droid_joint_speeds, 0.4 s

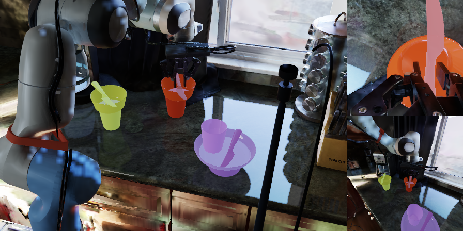R joints -5 18 -6 -103 2 122 -38, 628 -111 139, -1 -1 -100, -44 90 0, 29. Camera -547 -463 889, 77 25 -59, 30 -95 0

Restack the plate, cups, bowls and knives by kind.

[0.00, 0.00, 0.00, 0.00, 0.00, 0.00, 0.00, 0.67]
